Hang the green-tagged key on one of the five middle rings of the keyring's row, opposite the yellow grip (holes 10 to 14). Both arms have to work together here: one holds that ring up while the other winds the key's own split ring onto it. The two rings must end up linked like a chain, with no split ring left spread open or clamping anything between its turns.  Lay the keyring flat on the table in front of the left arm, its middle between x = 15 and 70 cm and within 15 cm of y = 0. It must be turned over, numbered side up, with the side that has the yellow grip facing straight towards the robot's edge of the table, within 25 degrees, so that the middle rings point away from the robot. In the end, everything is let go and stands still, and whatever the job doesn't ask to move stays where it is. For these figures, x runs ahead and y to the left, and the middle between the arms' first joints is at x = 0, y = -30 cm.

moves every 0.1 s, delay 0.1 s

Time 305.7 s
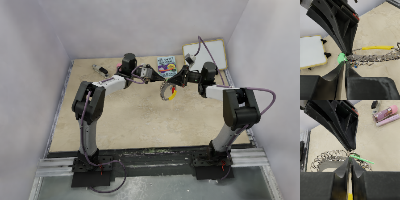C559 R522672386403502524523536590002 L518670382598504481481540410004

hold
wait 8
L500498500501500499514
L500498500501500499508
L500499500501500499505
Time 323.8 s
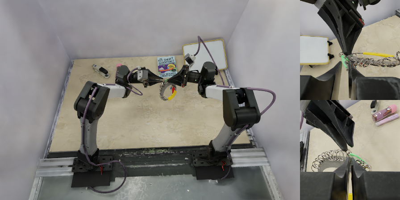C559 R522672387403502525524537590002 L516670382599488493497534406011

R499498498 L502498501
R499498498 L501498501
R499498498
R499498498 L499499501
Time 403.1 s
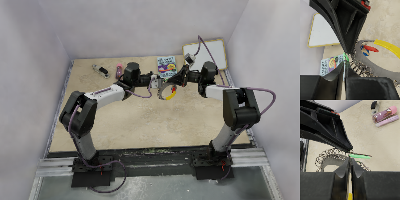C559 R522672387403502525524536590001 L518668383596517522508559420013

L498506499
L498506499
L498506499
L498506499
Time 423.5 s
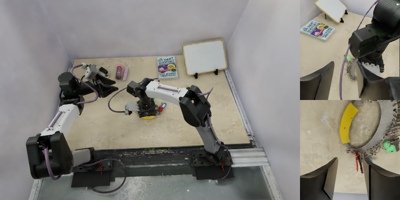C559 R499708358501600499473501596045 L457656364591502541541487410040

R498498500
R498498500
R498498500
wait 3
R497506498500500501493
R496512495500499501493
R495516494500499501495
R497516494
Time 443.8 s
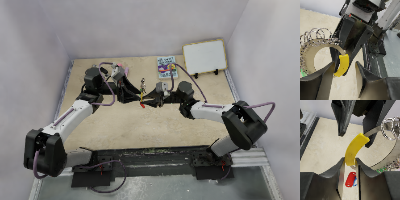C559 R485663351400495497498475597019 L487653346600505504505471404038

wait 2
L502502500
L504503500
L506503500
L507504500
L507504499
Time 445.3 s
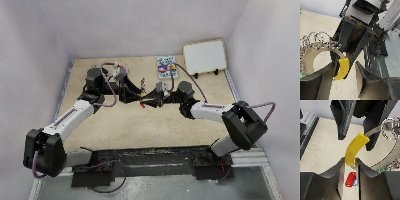C559 R485663351400495497498475597019 L489653346600504505506473404038

L501506500
L500504499
L499503499
L499502499
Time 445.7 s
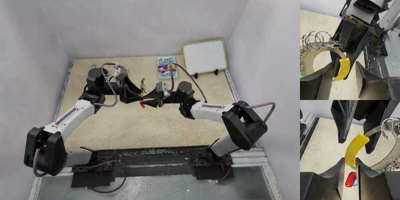C559 R485663351400495497498475597019 L490654346600505504505472404038

hold
hold
hold
hold
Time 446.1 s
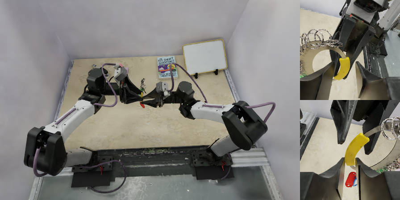C559 R485663351400495497498475597019 L490654346600505504506471404038

L500500500500500500486
L500500500500500500486
L500500500500500500490
hold
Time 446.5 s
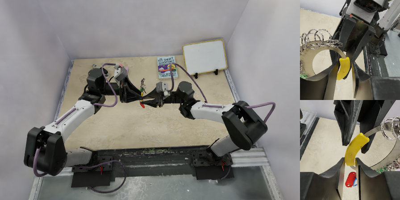C559 R485663351400495497498475597019 L490654346600505504506471404024

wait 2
L500500500500500500490
L500500500500500500490
L500500500500500500493
L500500500500500500495
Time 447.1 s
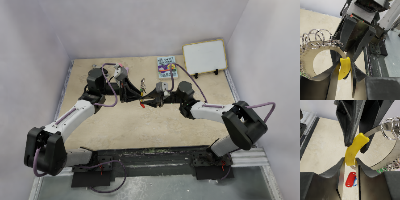C559 R485663351400495497498475597019 L490654346600505505506471404020

L500500500500500500495
L500500500500500500495
L500500500500500500481
hold
hold
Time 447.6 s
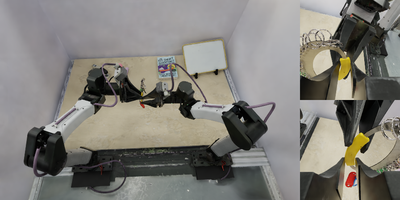C559 R485663351400495497498475597019 L490654346600505505506471404019

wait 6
R500500500500500500514
R500500500500500500510
R500500500500500500509
hold
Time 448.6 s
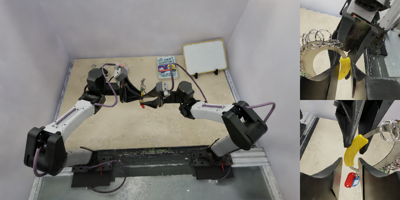C559 R485662351400495497498474597028 L490654346600505505506471405019

R500502500
hold
R500502500500500500508
R500502500500500500508
R500502500500500500506
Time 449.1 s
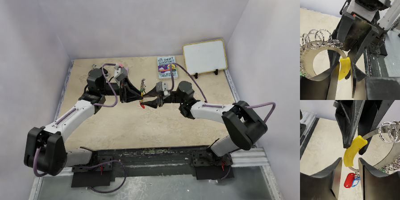C559 R485662351400495497498474597035 L490654346600505505506471405019

R500503500
R500503499
R500503500
R505504500
R509504500
R519505499 L496501502501500505490
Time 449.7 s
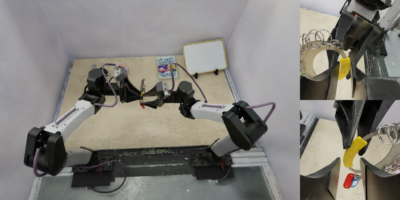C559 R485661352400494497499473596036 L490654346600505505506471405019

R529506499 L493504503501500509490
R540506499 L487506504501500516490
R545504500 L483510505502500520490
R532504497498498500500 L484513503500500517490
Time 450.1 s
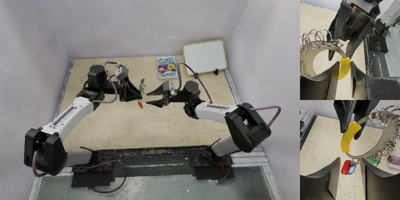C559 R496662354400494500501471596036 L488653348599515505509473404019

R530506494496497499500 L478523501498500521490
R530507492495496499500 L474529499497501524490
R533508492495496499500 L467528502498501527490
R534507495495498499500 L462529501500502528490
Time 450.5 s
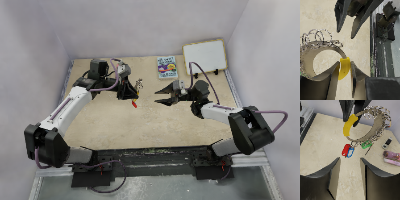C559 R506662356400494500502470595036 L482659351593535506516474405019

R523507492495497499500 L456533498499502529490
R516507490495496499500 L454533497498503529490
R509506490495497499500 L464524496498503522490
R506507492495498499500 L464523497499503521490
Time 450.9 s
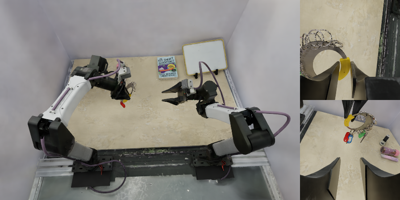C559 R512661356400494498500469595036 L470669353580559505523477405019

R503508494493499499500 L463523498500503520490
R503508495493500499500 L468518499500503517490
R503508496493500500500 L465520502500503519490
R503508496493500500500 L463522502499503520490
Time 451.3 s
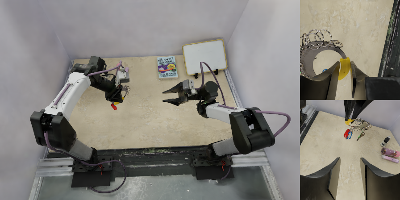C559 R512661355400494496499469595036 L460676353568573504526481405019

R502507497494500500500 L467518502500502518490
R501505499496500499500 L463520502499502519490
R500504500497500499500 L461522502499502521490
R500504501 L467519501499502518490
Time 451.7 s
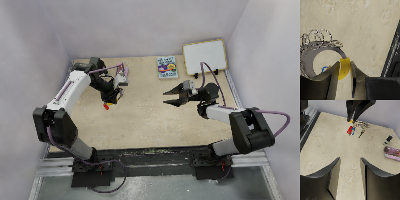C559 R512663354400494496498473596036 L450682354554584503528486405019

R500503501 L464522501498501521490
R500502501 L462524499498501523490
L459528498497501525490
L461529497497501525490
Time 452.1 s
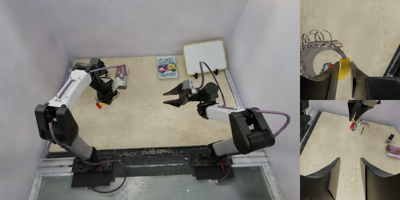C559 R512663354400494497498475597036 L442687356538592504530491405019

L469523498497501520490
L474519499498501517490
L478515499499501515490
L479515497498501514490
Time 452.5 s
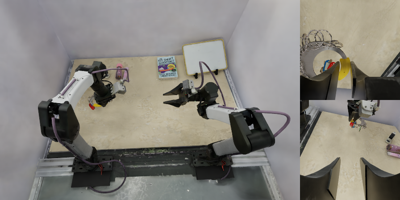C559 R512664354400494497498475597036 L432693356519598503532496405019

L485512495497501510490
L488511495497502509490
L489510495497502508490
L489511494497502508490
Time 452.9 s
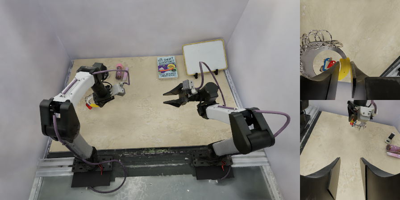C559 R512664354400494497498475597036 L428695357510599503532499405019

L490511494497502507490
L490511493497502507490
L490510494497502508490
L492509494497502507490
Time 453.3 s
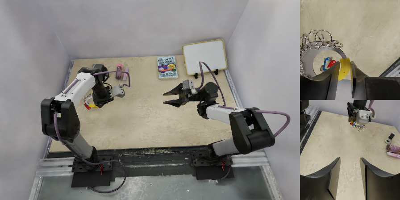C559 R512664354400494497498475597036 L426697357505600503532501405019

L494507494497502505490
L496506493496501504490
L496505492496501503490
L497504492496501502490
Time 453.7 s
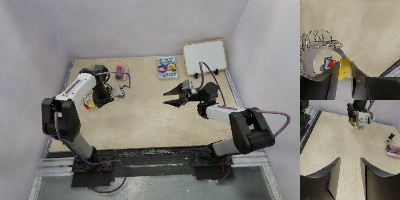C559 R512664354400494497498475597036 L425697357503600503532502405019

L497504492496501502490
L498503492497501502490
L498503493497501502490
L499502495
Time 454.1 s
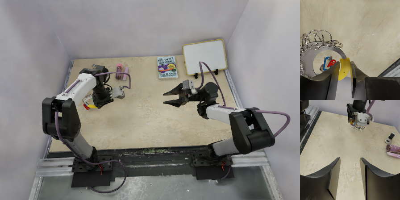C559 R512664354400494497498475597036 L425698356501600501532501405019

L499500498
L499500498
L500499498
hold
hold
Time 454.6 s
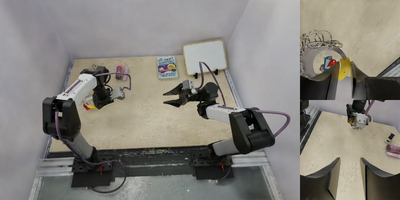C559 R512664354400494497498475597036 L424699356501600500531500405019

hold
hold
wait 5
L501506500
L502512500
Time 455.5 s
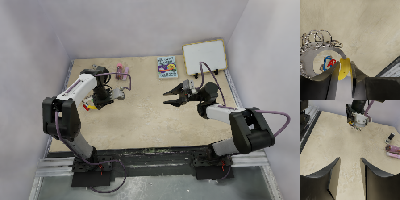C559 R512663354400494497498474597036 L424698355501600500531500405019

L504517497
L506520496
L509520497
L511519497503499499490
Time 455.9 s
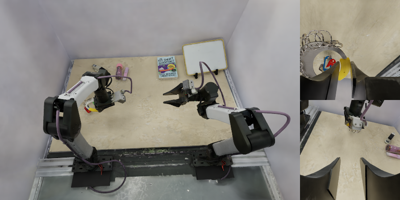C559 R512663354400494497498474597036 L426703352500600497529497404019

L512518497503498499490
L513517496504497499490
L516516494503497498490
L517515492503496498490
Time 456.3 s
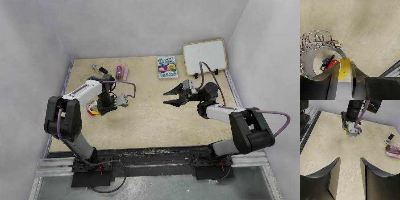C559 R512663354400494497498474597036 L429709350498600497528497404019

L517513493504496497490
L516512492503496497490
L515510491502496495490
L515510489500497494490
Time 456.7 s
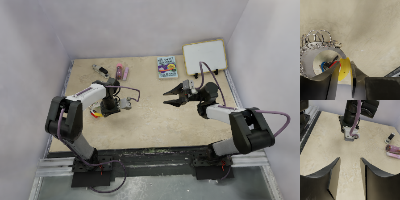C559 R512663354400494497498474597036 L431711349495600501528502404019

L515510488499497494490
L514510488499497494490
L513509488498497494490
L511509488498496494490
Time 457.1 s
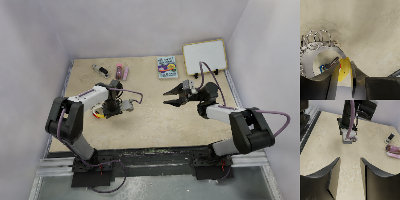C559 R512663354400494497498474597036 L434713348495600502527503404019

L511509488498496494490
L512510488498496494490
L512509489499497494490
L511507493499497494490
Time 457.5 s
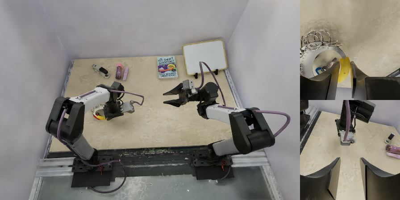C559 R512663354400494497498474597036 L435715344496600499528500404020

L508503498501497495490
L507501501502497495490
L506501501502497496490
L506500501502498496490
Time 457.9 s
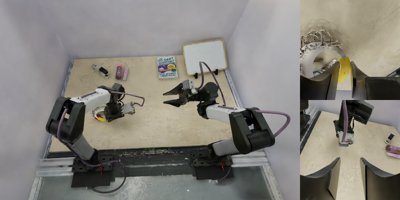C559 R512663354400494497498474597036 L436716344497600498529499404020

L505500501501498497490
L503499501501499497490
L502498501
L501498501
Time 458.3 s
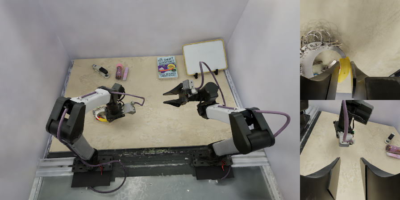C559 R512663354400494497498474597036 L437717343500600499530499405020

L500498501
L499498501
hold
hold
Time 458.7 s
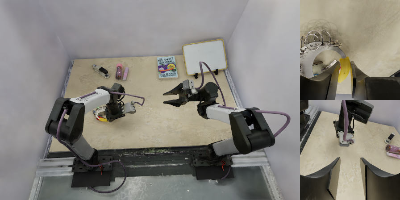C559 R512663354400494497498474597036 L438716344501600499530499405020

hold
hold
hold
hold
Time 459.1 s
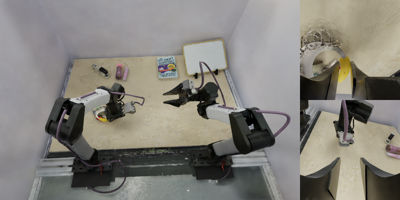C559 R512663354400494497498474597036 L438716344501600500530499405020

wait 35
L492499502
L483498504
L475496505500500499490
L470493506499500498490
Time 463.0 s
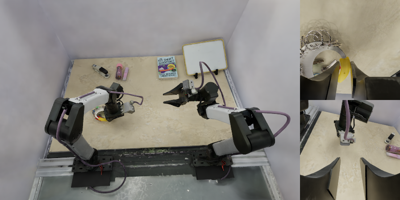C559 R512663354400494497498474597036 L434716345501600500531500405019

L469493504498501498490
L469494502496502497490
L469495502496503496490
L470495504496504495490
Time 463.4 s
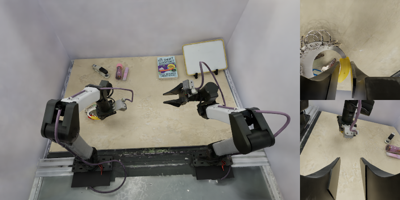C559 R512663354400494497498474597036 L423715346502600499534498406019

L471495511497504495490
L473495517497504494490
L479498524497504494490
L483503528495504495490
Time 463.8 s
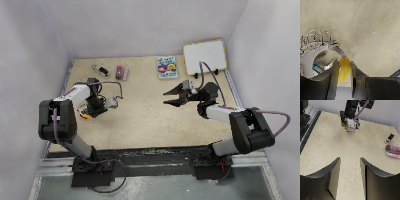C559 R512663354400494497498474597036 L412712351505600500534498406019

L495506531494504495490
L504505533495503496490
L517504531496502496490
L526504526496501497490
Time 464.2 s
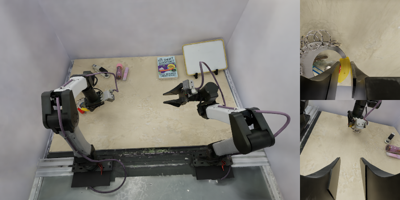C559 R512663354400494497498474597036 L409712361507600498531496405019

L536504516495501497490
L543505507495499497490
L543506494495498497490
L540505486495496497490
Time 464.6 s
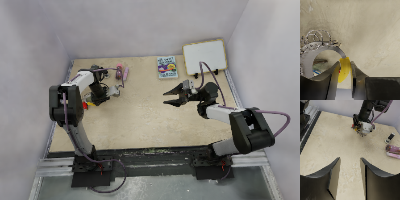C559 R512663354400494497498474597036 L420712368507600498527496404019

L537506480495495498490
L535507476495495498490
L533508472496495498490
L531506474498495498490
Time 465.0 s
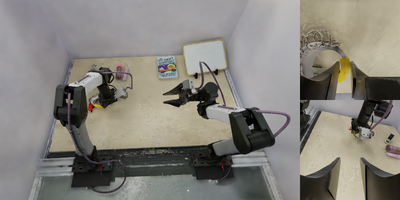C559 R512663354400494497498474597036 L430715363507600493527492404019

L523501483501495497490
L521500486501495497490
L518501488501496497490
L518503487500496498490
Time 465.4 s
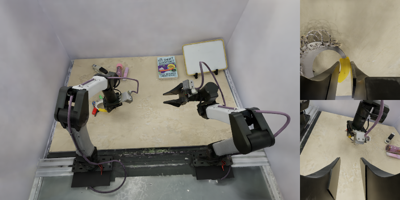C559 R512663354400494497498474597036 L435715358507600494528492404019

L516503488500497498490
L514502489500497498490
L511501490500497498490
L511500490500497497490
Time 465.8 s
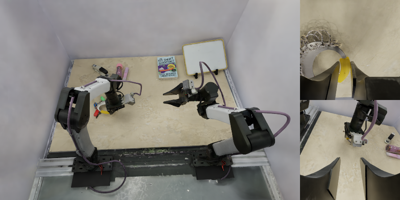C559 R512663354400494497498474597036 L438716356507600494528492404019

L512500490500497497490
L512501489500497498490
L512501490500498498490
L510501492500498498490
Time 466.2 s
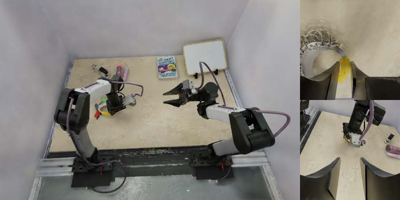C559 R512663354400494497498474597036 L440716353507600494529492405019

L507500494500498498490
L505500496500497498490
L505500496499498498490
L505500496499498498490
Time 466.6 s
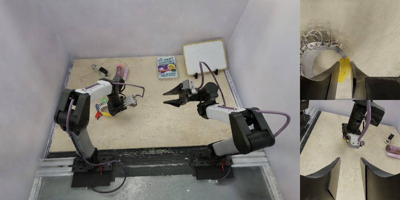C559 R512663354400494497498474597036 L441716353507600494529493405019

L505500496499498498490
L504500496
L503500497
L502500498
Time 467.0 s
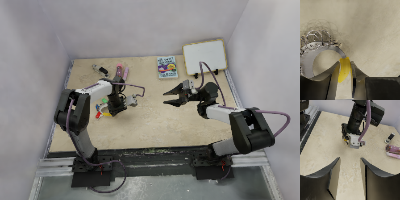C559 R512663354400494497498474597036 L442716352508599494530492405019

hold
hold
hold
hold
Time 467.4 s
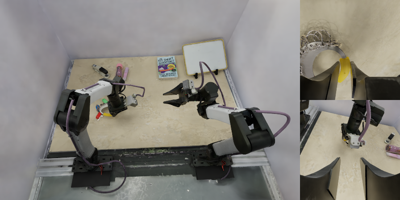C559 R512663354400494497498474597036 L442716352509599494531491405019

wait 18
L501502499
L503505498
L503505498
L504506498
L504506498
L504508498
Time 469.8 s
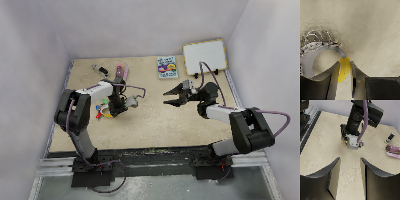C559 R512663354400494497498474597036 L443718351509599494529492405019

L505509497
L505509497
L505510496
L500500500500500500490
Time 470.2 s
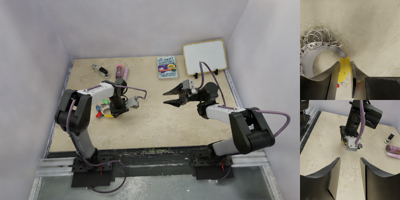C559 R512663354400494497498474597036 L444719351508600496529493405019

L500500500
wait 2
L500501497499499500490
L501502495498498499490
L501503492
L501503489
L502505487
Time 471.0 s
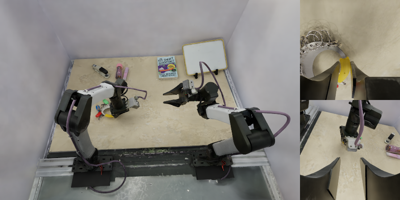C559 R512663354400494497498474597036 L444719351509600496529494405019

L503505486
L503506486
L503507486497499500490
L502508485497499500490
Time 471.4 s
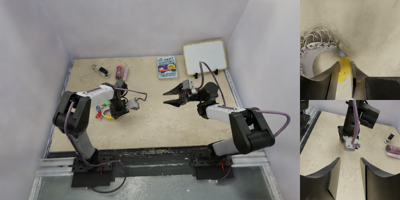C559 R512663354400494497498474597036 L445719349509600497529495404019

L502509484496499500490
L501509485496498500490
L501509484495498501490
L500500500500500500490
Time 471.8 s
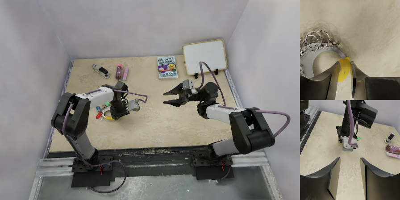C559 R512663354400494497498474597036 L445719348510600499529496404019

hold
hold
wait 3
L500500500500500500514
L500500500500500500505
